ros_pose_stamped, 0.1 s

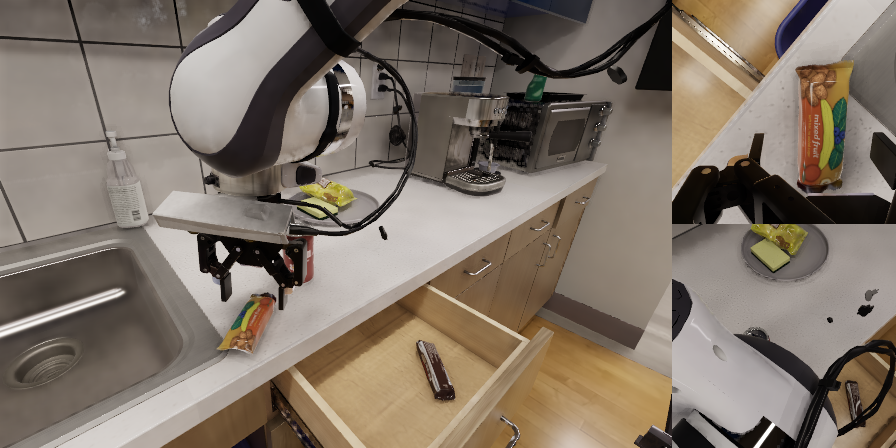R 651 192 248, 0 6 -100, 77 63 4, 79. Camera 301 363 545, 66 -62 -42, -67 -74 2
pose: {position: {x: 0.6510, y: 0.1924, z: 0.2477}, orientation: {x: -0.427, y: -0.904, z: -0.027, w: 0.013}}
gripper: {position: 0.0787}

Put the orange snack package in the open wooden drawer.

pose: {position: {x: 0.6597, y: 0.1960, z: 0.2415}, orientation: {x: -0.435, y: -0.901, z: -0.008, w: 0.009}}
gripper: {position: 0.0782}
